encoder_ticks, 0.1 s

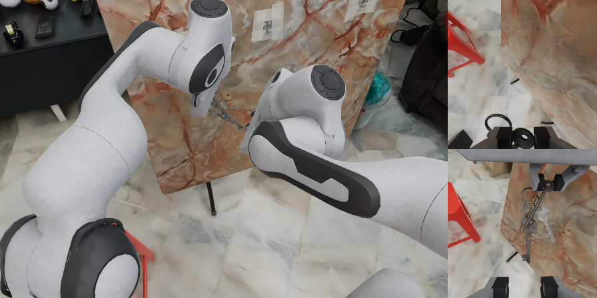R joints 22 -28 -16 -146 6 149 -6, 484 -195 418, 49 24 -84, 72 -65 23, 26. L joints 3 29 -49 -78 27 106 -54, 597 -124 425, 16 -4 -99, 78 -60 15, 18. Camera 10 38 1061, 54 -18 -83, -32 -95 0
2297,1726,1861,389,2121,3745,1980,26,2085,2381,1492,1160,2360,3251,1436,18

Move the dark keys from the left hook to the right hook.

2313,1732,1847,397,2133,3754,1954,26,2092,2380,1487,1157,2340,3248,1428,0
